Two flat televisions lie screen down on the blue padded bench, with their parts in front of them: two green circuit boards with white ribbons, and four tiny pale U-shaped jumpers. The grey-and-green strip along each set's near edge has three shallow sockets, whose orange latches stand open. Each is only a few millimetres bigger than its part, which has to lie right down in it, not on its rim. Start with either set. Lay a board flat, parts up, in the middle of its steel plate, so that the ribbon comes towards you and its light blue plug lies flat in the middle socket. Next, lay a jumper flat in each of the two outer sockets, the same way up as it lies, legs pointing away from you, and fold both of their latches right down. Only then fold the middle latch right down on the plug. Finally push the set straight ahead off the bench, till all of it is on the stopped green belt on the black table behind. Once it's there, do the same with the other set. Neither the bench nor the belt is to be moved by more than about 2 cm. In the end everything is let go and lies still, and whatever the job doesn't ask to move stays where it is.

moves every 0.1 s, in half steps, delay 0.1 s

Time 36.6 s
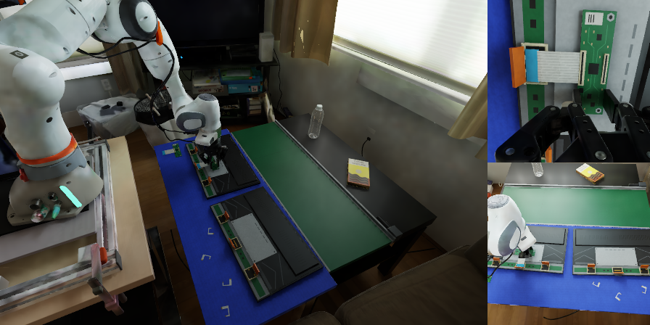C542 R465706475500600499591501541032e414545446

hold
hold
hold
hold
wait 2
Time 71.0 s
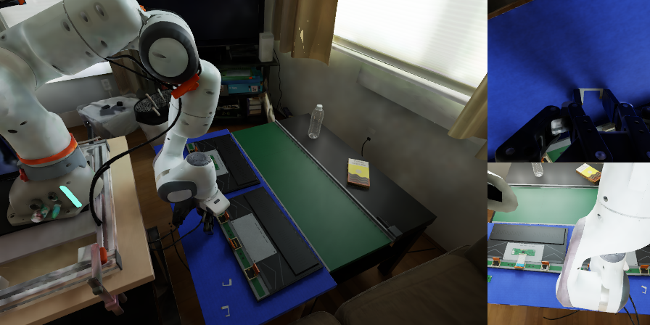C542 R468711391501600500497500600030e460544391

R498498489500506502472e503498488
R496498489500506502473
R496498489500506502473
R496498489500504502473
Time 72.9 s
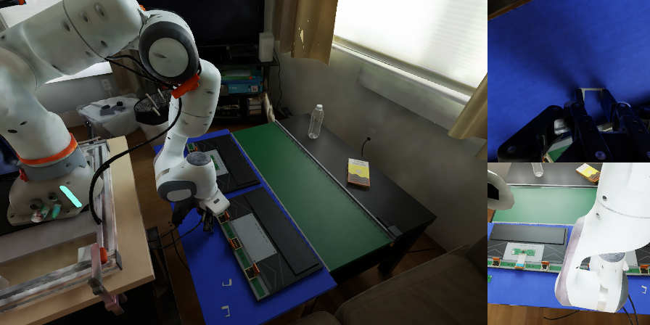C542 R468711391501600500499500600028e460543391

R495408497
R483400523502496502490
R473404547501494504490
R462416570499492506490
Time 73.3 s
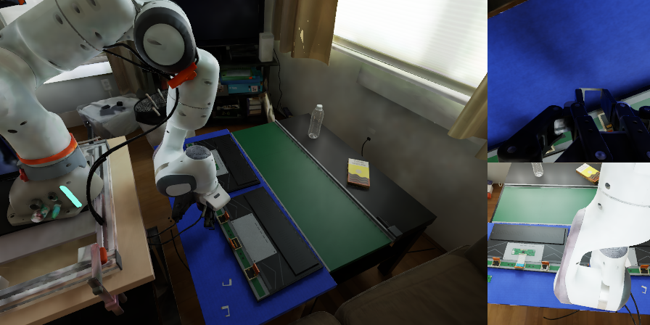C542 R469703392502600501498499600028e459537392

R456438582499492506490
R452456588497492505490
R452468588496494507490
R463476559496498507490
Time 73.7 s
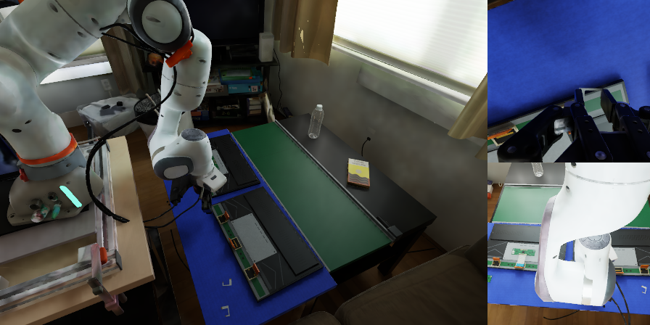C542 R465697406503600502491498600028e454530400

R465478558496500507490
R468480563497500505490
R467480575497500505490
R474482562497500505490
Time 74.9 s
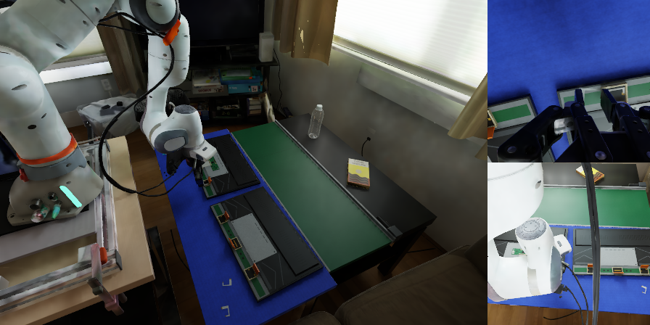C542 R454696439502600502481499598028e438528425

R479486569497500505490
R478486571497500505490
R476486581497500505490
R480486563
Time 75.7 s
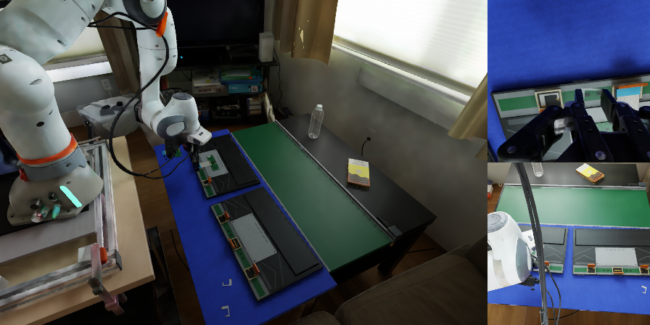C542 R446695462501600503475498597028e426528435

R487490561494500501490
R488492563494500501490
R488494567494498501490
R485496577494498501490
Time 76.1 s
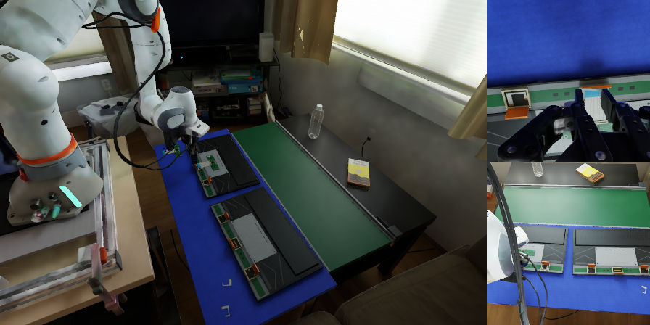C542 R443694474501600503471498596028e420528440

R483498580494498501490
R488502567494500501490
R489504569494500501490
R489506571494498501490
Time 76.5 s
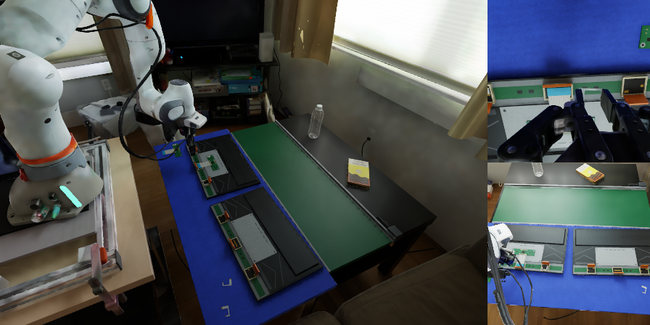C542 R438693486500600503468497595028e413529443

R497506553
R497510553
R496514554494500499490
R502512537494502499490e472526516
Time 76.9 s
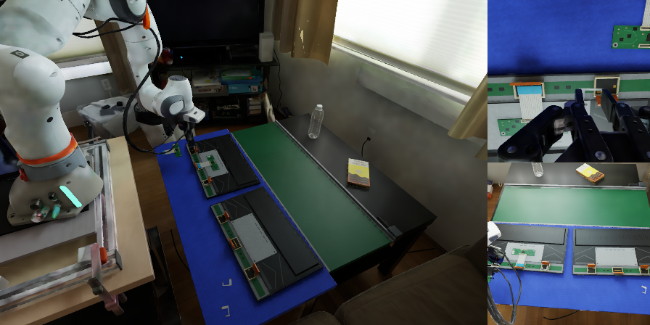C542 R435694496500600503465497594028e409531446

R502522537494500499490
R501528531494500499490
R505526524494500501490
R507532514494500501490
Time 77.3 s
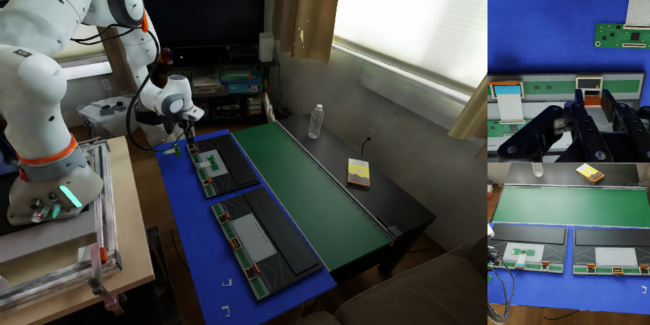C542 R433696503500600503464497593028e406535448

R511532504494500499490
R514530501494500499490
R513528497494500499490
R513526497494500499490
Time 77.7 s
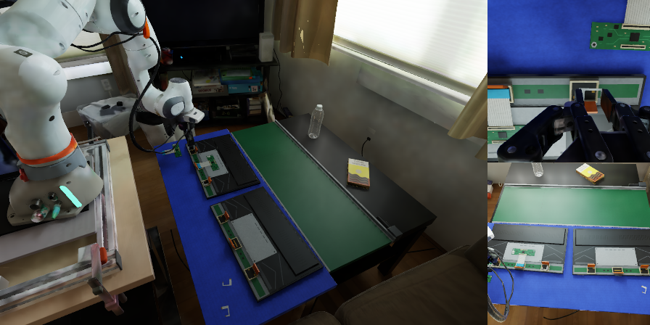C542 R433700505500600503463497593028e405540449

R513522497494500499490
R513514497494500499490
R513510497494500499490
R513504495494502499490
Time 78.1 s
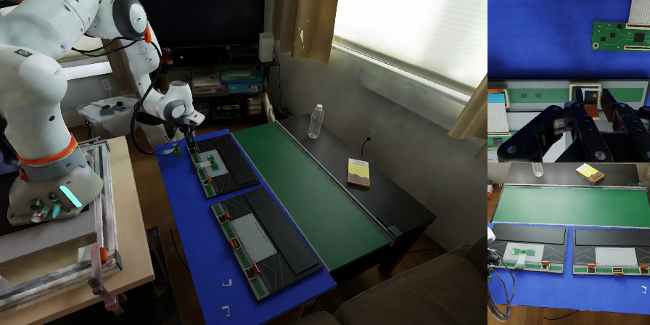C542 R433703505500600503463497593028e405543449

R512502492494502499490
R512502492494502499490
R512502492494502499490
R512504492494502499490
R512504492494502499490
R512504492494502499490
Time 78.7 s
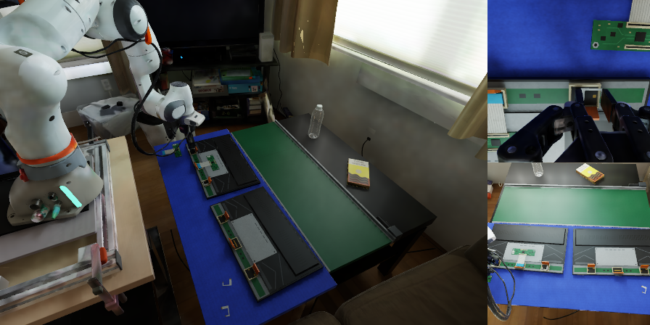C542 R433704506500600503463497593028e405544449

R512504492494502499490
R512502492494502499490
R512502492494502499490
R512502492494502499490
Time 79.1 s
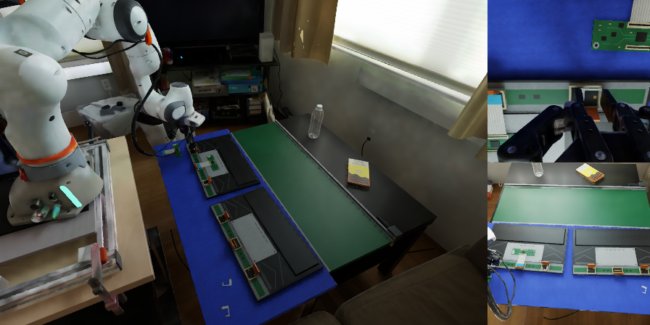C542 R433705505500600503463497593028e405545449

R510504494
R505504495
R502504498
R500504498
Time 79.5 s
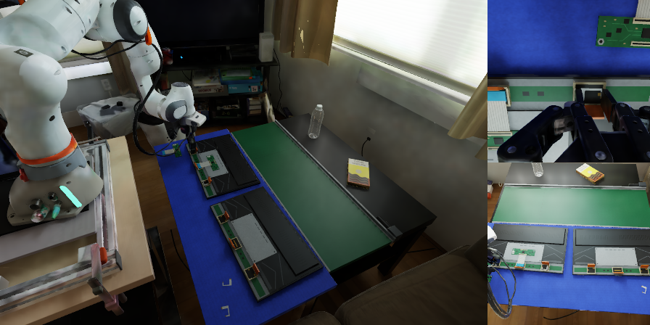C542 R434705505500600501463499593028e405545450

hold
hold
hold
hold
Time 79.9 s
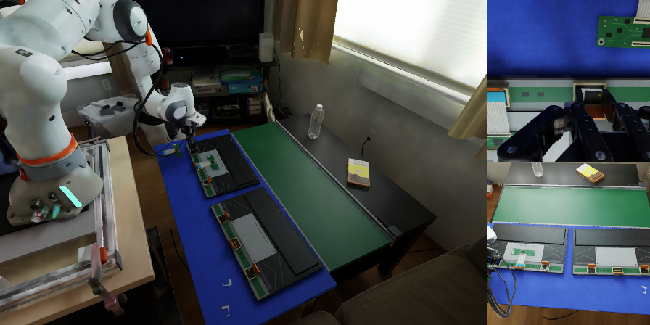C542 R434706505500600501463499593028e405546450

hold
R500500498500498500531
R500500498500498500531
R500500498500500500531
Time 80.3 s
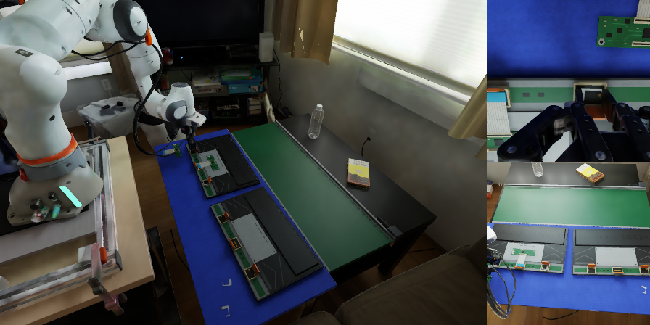C542 R434706505500600500463500593032e405546450

R500500498500500500521
R500500498500500500511
hold
hold
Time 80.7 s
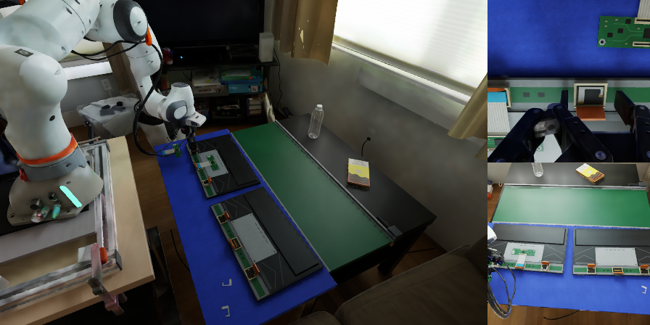C542 R434706505500600500463500593058e405546450

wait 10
R506488501
R511480504
R525478509
R532478515
R530480515500498502500
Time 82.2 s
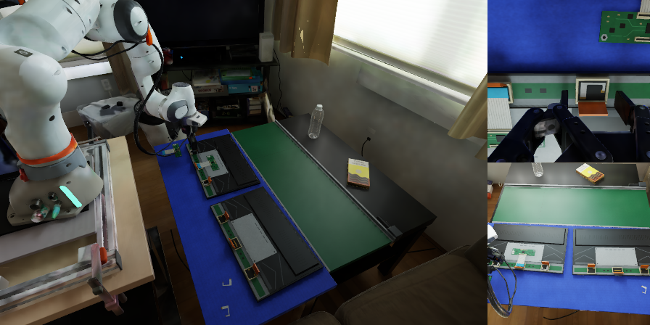C542 R436705505501600501464500593058e406545449

R525484516
R521486515
R519488514
R517490514500494502500
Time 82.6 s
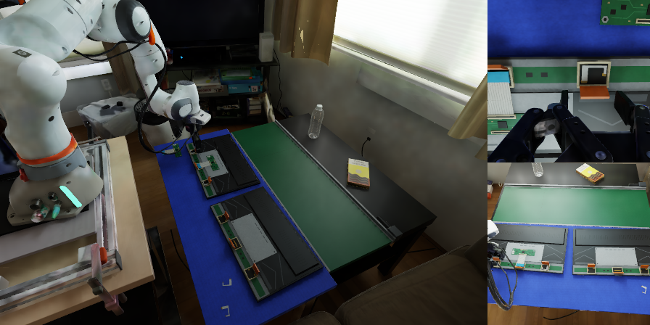C542 R441704506501600501465500594058e408545449

R517492514500494502500
R517494514498494502500
R517496514498494502500
R514498513500494502500
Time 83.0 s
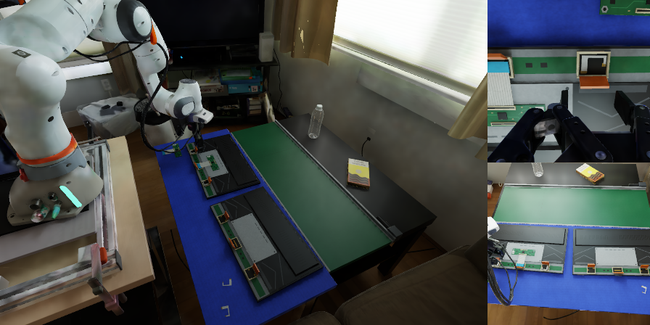C542 R443703507501600500465500594058e409545448

R508500510500494502500
R505502507500494502460
R501504506500494502460
R500504508500494502460
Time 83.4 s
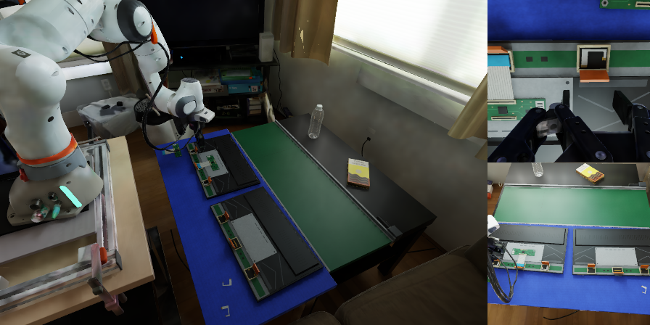C542 R444702508501600500465500594050e409545448

R500504508500494502460
R500504508500494502467
R501502506502496500478
R500502502502498500488
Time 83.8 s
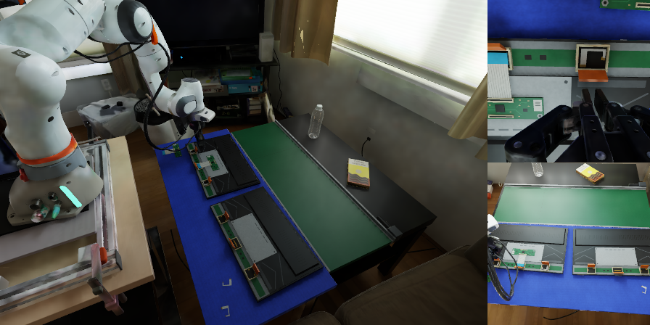C542 R444702508500600499462501593007e409546448

hold
hold
hold
hold
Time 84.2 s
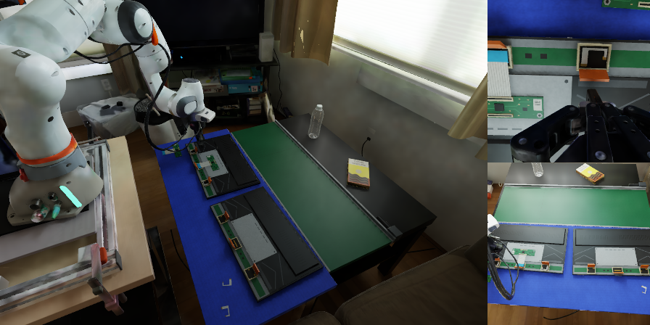C542 R445703508500600499461501592000e409546448

hold
hold
hold
hold
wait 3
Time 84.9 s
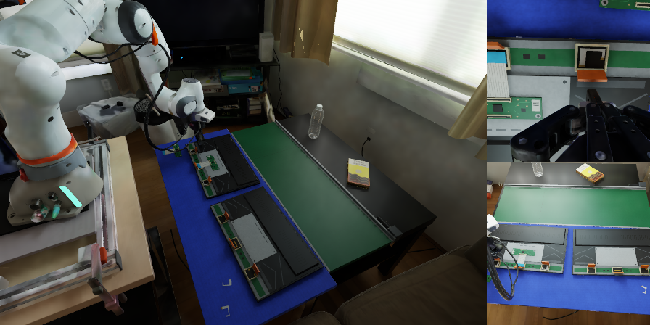C542 R444703509500600500462500592000e409546448

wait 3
R493500494
R486502491
R478502489
R474500486
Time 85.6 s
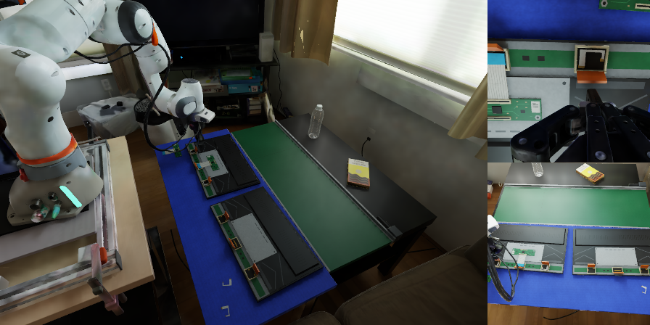C542 R444703508500600501462499592000e409546448

R474498486
R474496486
R472494486
R470492485
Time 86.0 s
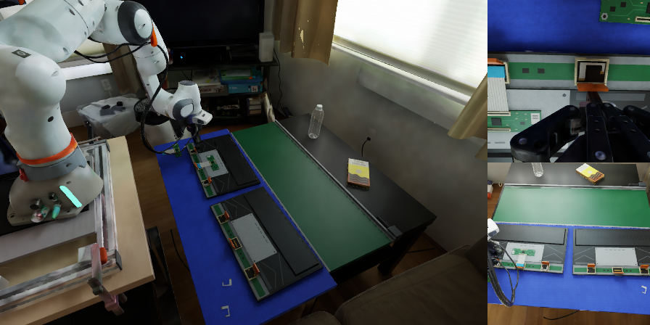C542 R441704507499600501462499592000e409546448

R470490485
R472490486
R478488487
R482488488
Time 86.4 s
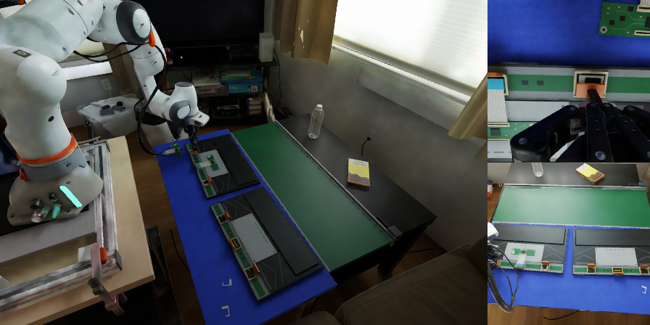C542 R437705506500600502461498592000e408546449

R482490488
R486492489
R488496491
R490498492
